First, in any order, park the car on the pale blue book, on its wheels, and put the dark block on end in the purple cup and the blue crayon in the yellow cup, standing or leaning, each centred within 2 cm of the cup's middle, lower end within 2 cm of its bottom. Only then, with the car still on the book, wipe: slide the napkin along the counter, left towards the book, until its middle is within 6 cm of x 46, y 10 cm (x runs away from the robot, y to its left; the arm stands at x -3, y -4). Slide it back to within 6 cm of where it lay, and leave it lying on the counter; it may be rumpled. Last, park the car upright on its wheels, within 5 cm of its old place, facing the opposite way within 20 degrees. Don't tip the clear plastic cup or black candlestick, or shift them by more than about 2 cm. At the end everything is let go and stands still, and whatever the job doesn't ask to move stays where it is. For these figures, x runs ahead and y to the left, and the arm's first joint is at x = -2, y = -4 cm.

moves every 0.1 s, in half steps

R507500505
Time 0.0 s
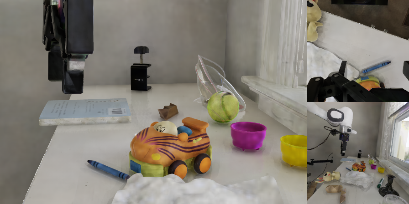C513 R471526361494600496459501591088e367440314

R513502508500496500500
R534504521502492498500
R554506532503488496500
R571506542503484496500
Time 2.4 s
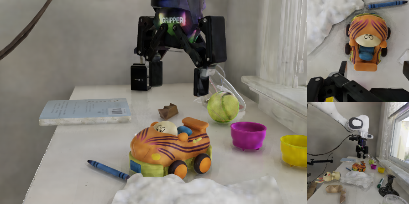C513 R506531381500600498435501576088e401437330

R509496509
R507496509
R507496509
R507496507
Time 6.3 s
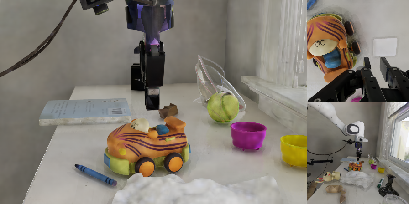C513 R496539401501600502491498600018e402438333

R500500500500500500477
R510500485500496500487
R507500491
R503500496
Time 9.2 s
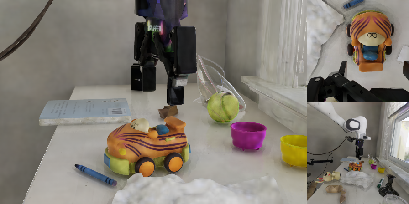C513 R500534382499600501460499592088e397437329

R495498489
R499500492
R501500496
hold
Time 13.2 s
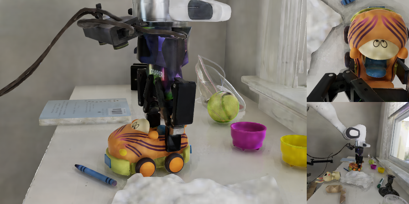C513 R501549382499600499460500591065e403438331

R492466497502504498490
R492440497502512498490
R482426512500524498490
R472420526500534500490
R459438549500542500490
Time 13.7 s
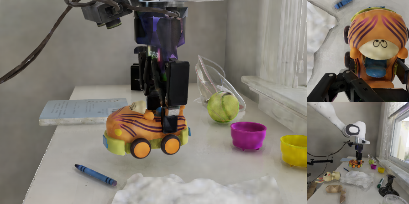C513 R500542385501600500471500596065e400437330

R453460564500544500490
R448478574500546502490
R445488577499546504490
R445490579499546504490
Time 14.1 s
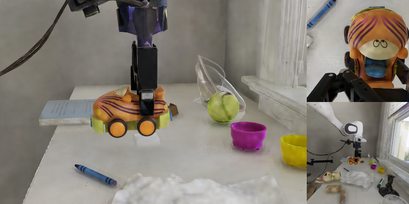C513 R493539396502600500493500600065e398437331

R447490582501546504490
R448490582501548504490
R450492584501548504490
R450492586501548504490
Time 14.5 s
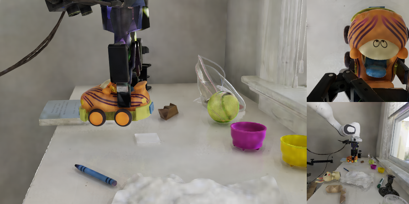C513 R486539407502600500517500599065e397437333

R450492586501548504490
R450492586501548506490
R450494586501546506490
R452494586501546506490
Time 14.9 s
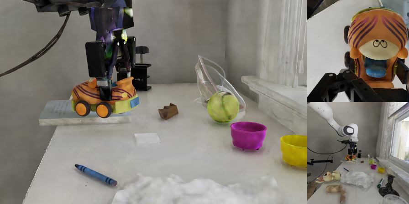C513 R480539420502600500540499592065e399438336

R452494586499546506490
R452494584499548506490
R452492584499548506490
R455494581497546504490
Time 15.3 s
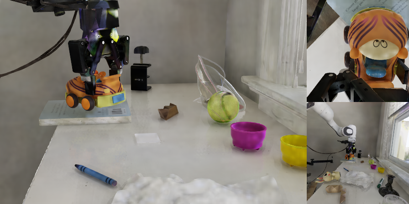C513 R472539432501600501561498579065e401439340

R460494573497540504490
R468494560497534504490
R476502545497524504490
R481508534497518504490
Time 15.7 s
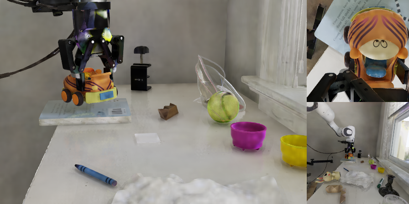C513 R468540441501600501573498569065e403440344

R487512524495514503490
R487512522496510501490
R489510521498508502490
R489506519498506502490
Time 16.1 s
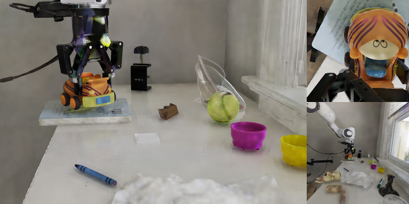C513 R466543443500600500576500565065e405441346

R492506515
R494508513
R496510512
R496506512
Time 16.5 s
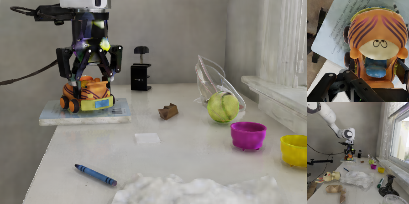C513 R466545444499600499577501564065e406441347

R496502512
R496500512
R499500510
R499500510
R499500510
R499500510
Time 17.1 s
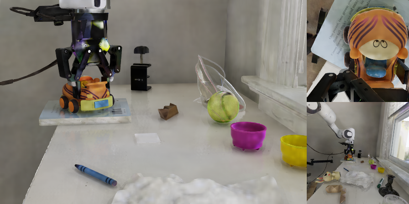C513 R465545444500600499577501564065e406441347

R501500506
hold
hold
hold
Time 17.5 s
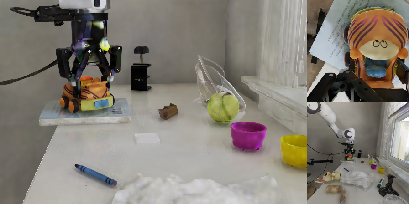C513 R465545445500600500577500563065e407442347

hold
hold
hold
hold
R498500500500500500524
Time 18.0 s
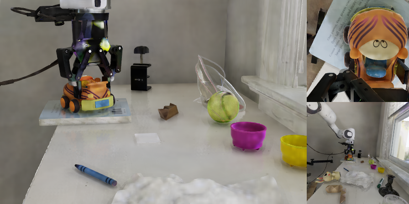C513 R466545445500600500577500563065e407442347

R498498500500500500524
R498498500500500500524
R498496500500500500517
R498488500500500500508
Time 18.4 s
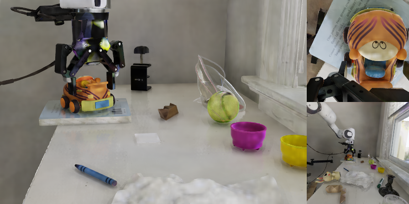C513 R466545445500600500577500563089e407441347

R498480498
R498456498
R495434493
R494424471492498497500
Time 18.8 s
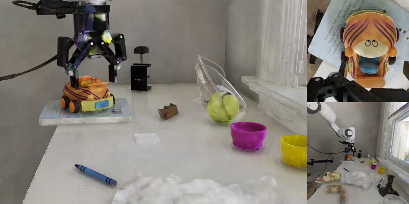C513 R467540447501600501577499563089e406441347

R493424451487498492500
R494444423484496488500
R495466404480496487500
R495482388480496487500
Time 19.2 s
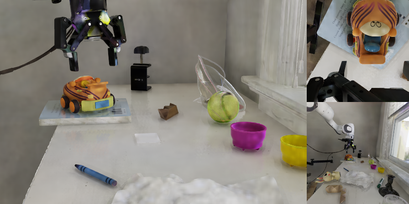C513 R468532440507600495576498565089e402439343

R492492378478496485500
R493494374480496485490
R491494372480496485490
R492492370480496485481
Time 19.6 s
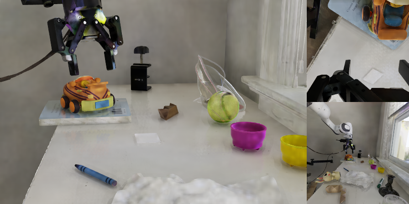C513 R470531426515598486575498566077e396438338

R492492368480496485490
R492492368480496485481
R494494368480496485490
R494494368478494485481
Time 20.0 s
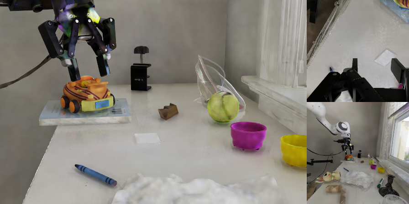C513 R471530412524595478574497568056e388436331

R496494368478494485490
R496494368478494485480
R496492368480494485489
R496494368480494487491
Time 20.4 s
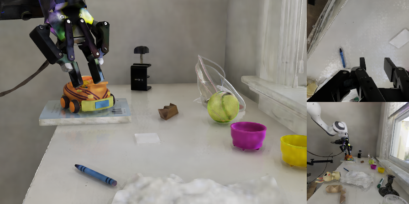C513 R472529397532590470572497569036e381437325

R496496368480494487500
R495510374480494487500
R495520388480492487500
R494524408483492490500
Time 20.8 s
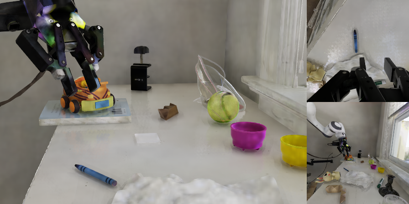C513 R473529383539584463571499570036e374438320

R495534433487494490500
R497536449491494493500
R497536459491496493500
R499534466493498493500
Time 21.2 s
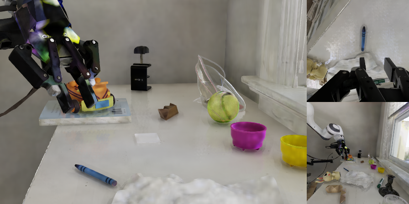C513 R473534378542581460569500572036e371438318

R498528471493500493500
R498524473495500493500
R499524478495500495500
R501524480495500495500
